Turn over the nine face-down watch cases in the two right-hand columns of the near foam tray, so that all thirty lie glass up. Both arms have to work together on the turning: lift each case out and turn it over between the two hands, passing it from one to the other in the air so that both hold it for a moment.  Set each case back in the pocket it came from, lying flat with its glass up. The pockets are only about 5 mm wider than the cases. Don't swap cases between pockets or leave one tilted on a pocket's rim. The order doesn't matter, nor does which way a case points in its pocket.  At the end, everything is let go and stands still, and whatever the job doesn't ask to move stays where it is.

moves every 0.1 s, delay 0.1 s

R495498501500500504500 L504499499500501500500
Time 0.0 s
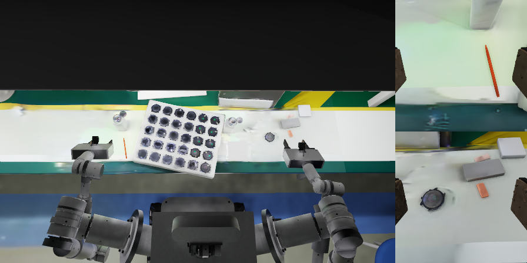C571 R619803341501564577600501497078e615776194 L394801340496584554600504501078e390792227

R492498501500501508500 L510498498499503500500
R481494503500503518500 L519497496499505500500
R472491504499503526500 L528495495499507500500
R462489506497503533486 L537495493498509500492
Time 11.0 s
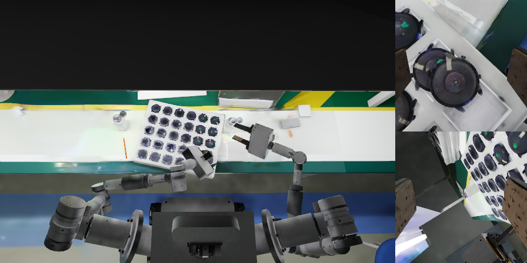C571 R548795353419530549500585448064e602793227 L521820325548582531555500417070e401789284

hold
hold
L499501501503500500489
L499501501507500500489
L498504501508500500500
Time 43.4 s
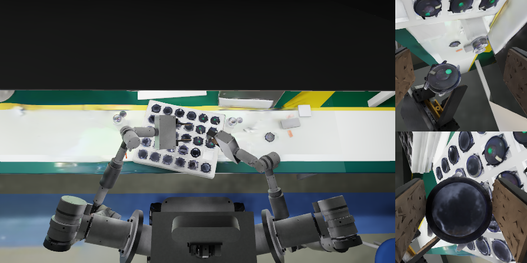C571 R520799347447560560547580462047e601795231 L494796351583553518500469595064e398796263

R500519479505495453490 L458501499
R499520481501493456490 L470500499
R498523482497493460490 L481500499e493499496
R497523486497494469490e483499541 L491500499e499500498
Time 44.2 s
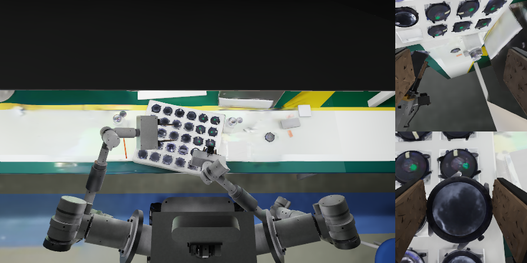C571 R520818335511581557598503478047e584795254 L476797351582554518500469595064e390795259

R501517500499497499490e515503512
R500512500e516503515
R501507501500498500490
R501503501
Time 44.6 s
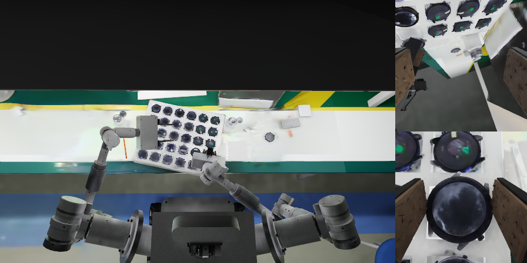C571 R520825334510582556598500481047e589796257 L476796351582554518500469595064e390795259

R501501500
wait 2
R500502500
R499503500
R500505500500498500490
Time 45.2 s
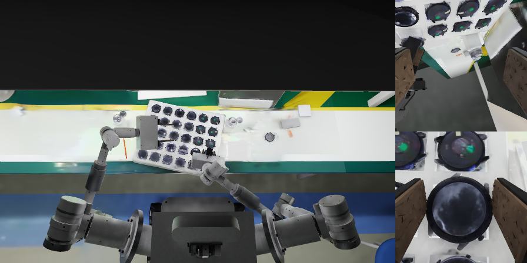C571 R519825334509582557598501483047e589796257 L476796351582554518500469595064e390795259

R500506500e509501508
R500507500500498499490e509501509
R500506501
R500505500
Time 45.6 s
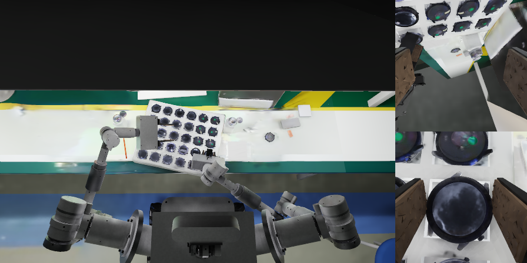C571 R520828334508582557599500485047e592796259 L476796351582554518500469595064e390795259

R500504500500499500490
R500502500500499500514
R500501500500500500510
Re504500506
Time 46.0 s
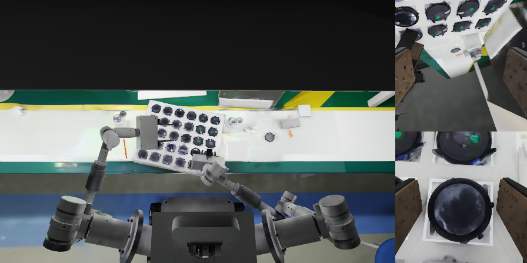C571 R519829335508582557599500486057e593797259 L476796351582554518499469595064e390795259

Re504500506
hold
hold
hold
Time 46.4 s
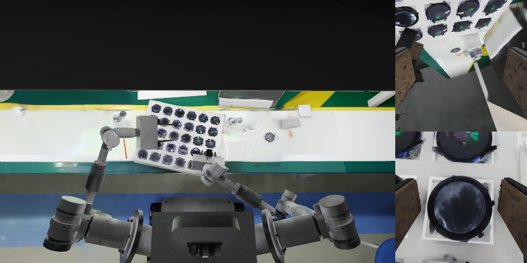C571 R519829334507582557599500486057e593797260 L476796351582554518499469595064e390795259

R500493501500499500500
R499486502
R492478510499491500500
R485473519499483500500
R480479528500477501493
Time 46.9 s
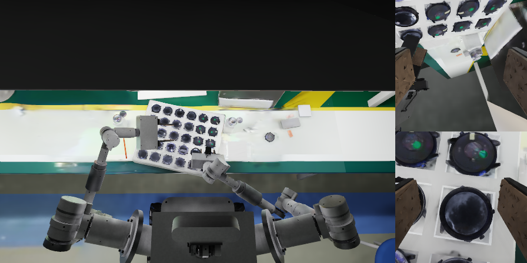C571 R517823337502583556600500497057e593796264 L476796351582554518499469595064e390795259

R477488533500473501493
R479494530500476501500
R482498527501479500500
R490504518501486500500
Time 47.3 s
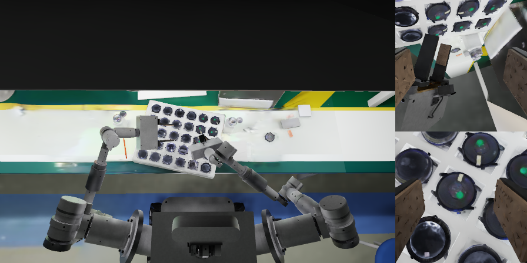C571 R508818349481582553594500534051e598794276 L476796351582554518499469595064e390795259

R496508508501492501500
R499512503501494500500
R500515500500496500500
R500513499499497500500
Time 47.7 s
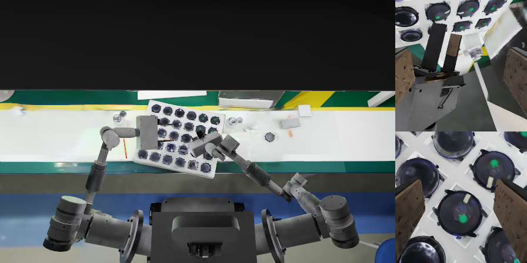C571 R505821354473581552589500545051e602793279 L476796351582554518499469595064e390795259

R500510500
R500504500
hold
hold
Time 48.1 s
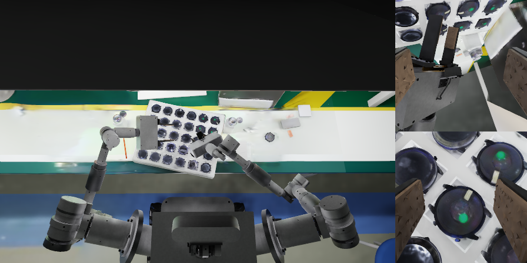C571 R505824354472581551588501547051e604793279 L476796351582554518499469595064e390795259

hold
R500502500500499500500
R500504500
R501507500500498500500
R501509499500497500500
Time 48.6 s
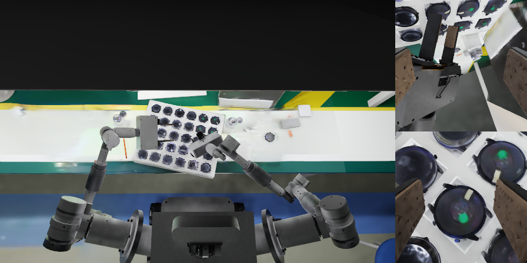C571 R505825354471581551587501549051e604793279 L476796351582554518499469595064e390795259

R501509500500497500500
R501509500
R501508500500498500500
R500506500
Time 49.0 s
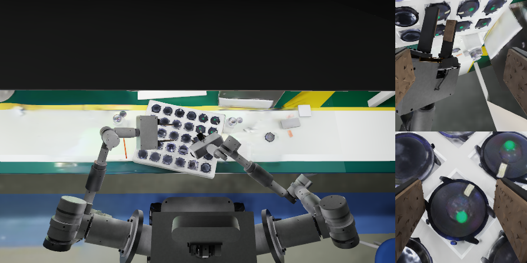C571 R505829353469581549585501552051e607794278 L476796351582554518499469595064e390795259

R500503500
R500501500
R500501500
hold
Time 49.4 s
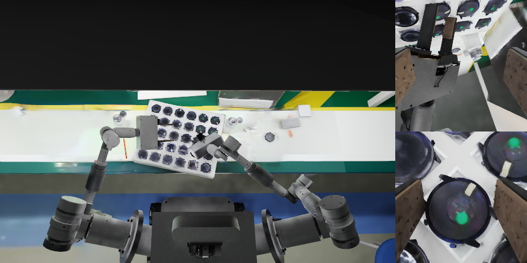C571 R505830354469581549585501553050e608794278 L476796351582554518499469595064e390795259

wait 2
R500501500500500500484
R500501500500500500484
R500499500500500500488
R499498500500500500488
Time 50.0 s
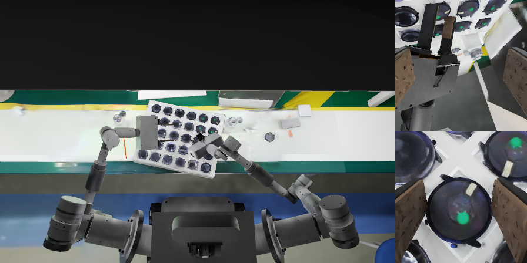C571 R505830353468581549585501553047e608794278 L476796351582554518499469595064e390795259

R499493500500500500488 L500499500
R500487501500501501490
R501480501499505507490
R501475500498509512490 L500499500
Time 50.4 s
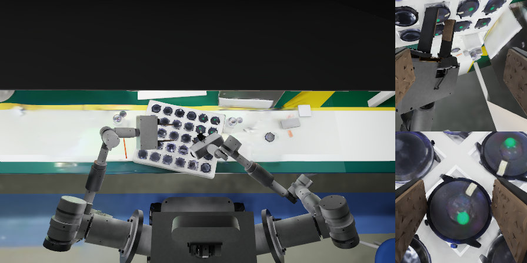C571 R505827353468581549586503551047e608794277 L476796351582554518499469595064e390795259

R502471501496513518490
R503469501494516523490 L500498500
R505468500491519527490 L503499500
R505468499488520531490 L506499501
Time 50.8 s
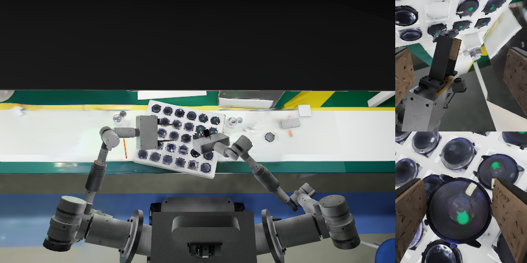C571 R507814354456573552590532531047e608796267 L476796351583554518499469595064e390795259

R505471499485520534490e489504446 L514499501501501501500
R505472499483519536490e483501444 L520499500
R504477498481518536490 L525499499
R504482497479516536490 L528500500
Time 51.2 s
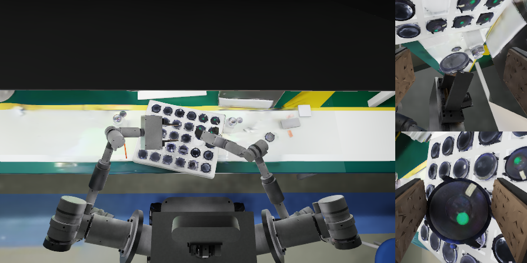C571 R508802354439559552569572499047e605797249 L481796351582554517501469595064e392795261

R502486498479512533490 L530499500
R501490499480510529490 L530499500
R501496499483507524490 L526499500
R500499499485505520490 L522499500e517501503
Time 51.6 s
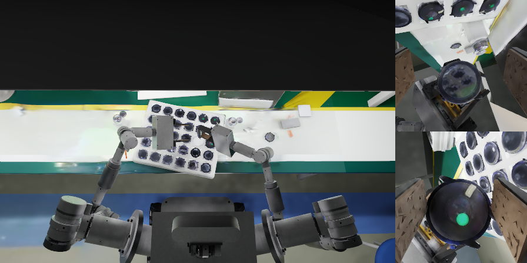C571 R508795353423538550519590461047e598795234 L495796351582554517501469595064e399796263

R501501499490503513490 L516499500e513501502
R500501500494502508490e508501499 L511499500
R500500500497501504490e510502502 L505500500
hold
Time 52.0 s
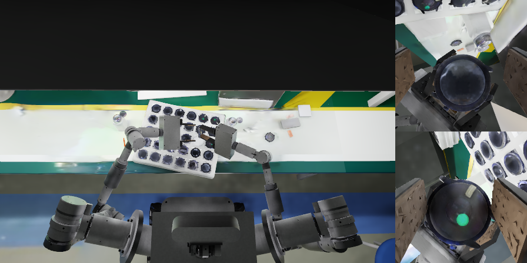C571 R509796353419531549500585447047e596794231 L501796351582554517501469595064e403796264

hold
hold
L502500501
L504501500
L508501500
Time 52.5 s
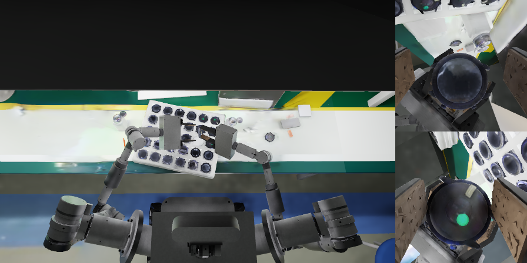C571 R509796353419531549500585447047e598794231 L502796351582554517501469595064e404796265

L510501501
L508500500
L506499500
L503500500499500500471e495499503
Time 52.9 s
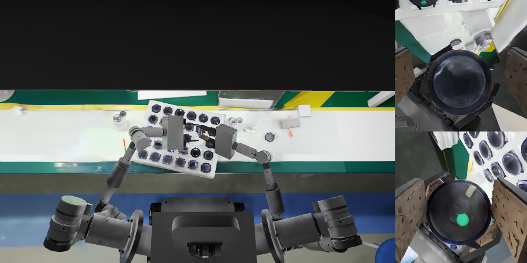C571 R509796353419531549500585447047e598794231 L505796351582554517501469595064e405796265

L501500500500500500471e494499503
L500500500500500500488
L500500500500500500488
L500500500500500500488
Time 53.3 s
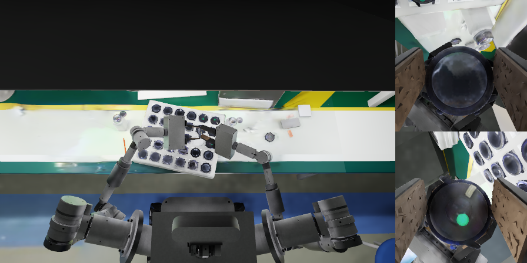C571 R509796353419531549500585447047e598794231 L506796351582554517501469595047e405796266

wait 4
R500500500500500500518
R500500500500500500518
R500500500500500500506
hold
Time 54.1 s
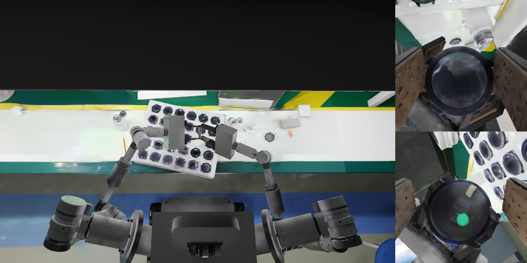C571 R509796353419531549500585447064e598794231 L506796351582554517501469595047e405796266

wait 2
R502500500
R503500500
R513500500 L500500501504502501490
R524500500 L500499501508505503490
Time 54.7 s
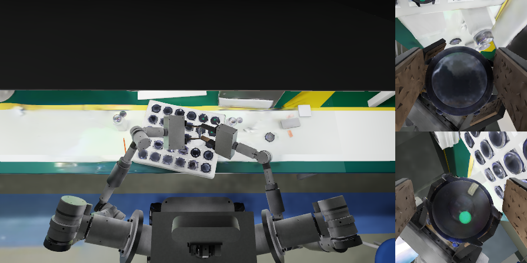C571 R510795352418530549500585447064e599794231 L506796351582554517501468595047e404795267

R536501501 L499500501513508506490
R545501501 L499501502517511507490
R550501501 L499503503522515509490
R553501501 L499505504526517512490
